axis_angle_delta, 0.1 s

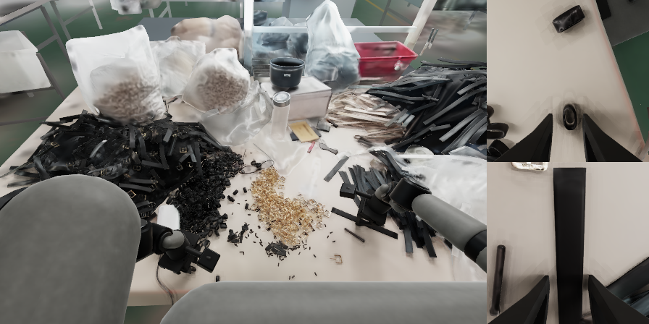R 471 -318 13, 9 15 -98, 87 -49 0, 33. L 319 201 18, -8 -18 -98, -92 39 0, 26. Base. Camera 63 61 690, 70 0 -72, 0 -100 1

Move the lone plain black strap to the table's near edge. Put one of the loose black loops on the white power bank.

right position: 0.1 0.0 0.0; rotation: -0.60 -0.79 0.11 0.3; gripper: 0.6
left position: 0.0 0.0 -0.1; rotation: 0.67 -0.45 -0.60 0.2; gripper: 0.4
base: 0.0 0.0 0.0
